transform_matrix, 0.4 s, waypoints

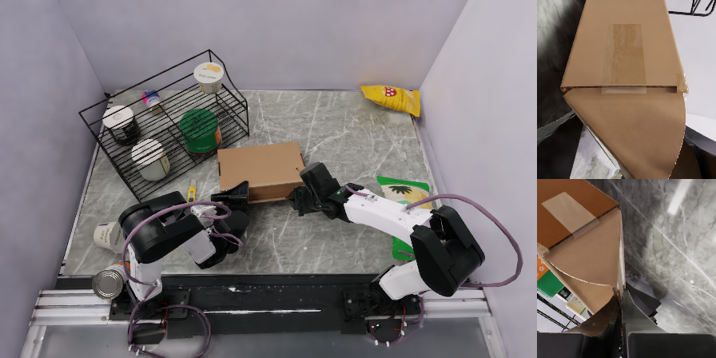R 278 -76 81, 50 24 -83, -84 -10 -53, 2. L 305 64 64, 97 0 -25, 25 1 97, 75. Camera -181 21 963, 51 -3 -86, -2 -100 2
right matrix: 0.211 -0.841 0.499 0.278 -0.966 -0.103 0.236 -0.076 -0.148 -0.532 -0.834 0.081; gripper: 0.002
left matrix: -0.006 0.250 0.968 0.305 1.000 0.012 0.003 0.064 -0.011 0.968 -0.250 0.064; gripper: 0.075

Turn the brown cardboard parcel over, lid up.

right matrix: 0.208 -0.842 0.498 0.278 -0.968 -0.103 0.230 -0.077 -0.142 -0.530 -0.836 0.080; gripper: 0.000
left matrix: 0.013 0.240 0.971 0.313 1.000 0.014 -0.017 0.055 -0.017 0.971 -0.240 0.068; gripper: 0.021
